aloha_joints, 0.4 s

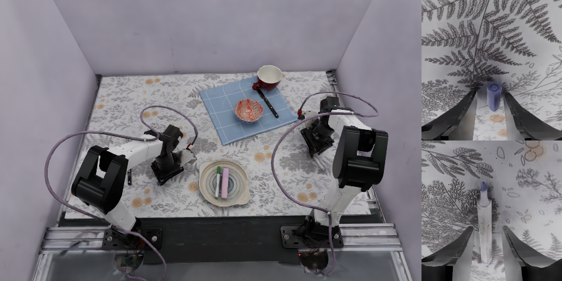R joints -11 105 68 -46 -5 -34, 315 -375 26, 15 4 -99, 39 -92 2, 25. L joints -26 95 52 -49 0 33, 215 222 14, -1 1 -100, -86 -52 1, 25. Camera -179 13 943, 52 2 -86, -1 -100 -3
[-0.453, 1.650, 0.914, -0.854, 0.000, 0.576, 0.27, -0.199, 1.834, 1.184, -0.796, -0.081, -0.600, 0.27]

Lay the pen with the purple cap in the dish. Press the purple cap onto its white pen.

[-0.467, 1.648, 0.912, -0.848, -0.001, 0.576, 0.28, -0.206, 1.847, 1.153, -0.775, -0.088, -0.611, 0.28]
